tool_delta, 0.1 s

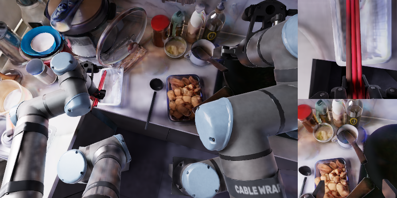R 238 480 306, 4 89 46, 100 0 -10, 88. L -282 772 281, 0 100 -2, 100 -1 -8, 24. Camera 904, -4 94 34, 100 5 0

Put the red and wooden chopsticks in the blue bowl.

L505431427497492473476
